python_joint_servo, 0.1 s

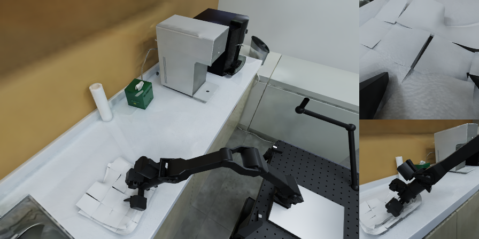R joints 30 137 104 -3 -5 -3, 550 332 22, 65 47 -60, 58 -82 -1, 86. Camera 217 469 760, 36 -57 -74, -84 -54 0
arm.servo_j([0.521, 2.393, 1.807, -0.060, -0.083, -0.051])
arm.gripper.move(0.086)

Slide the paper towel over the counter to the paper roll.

arm.servo_j([0.494, 2.399, 1.807, -0.066, -0.083, -0.051])
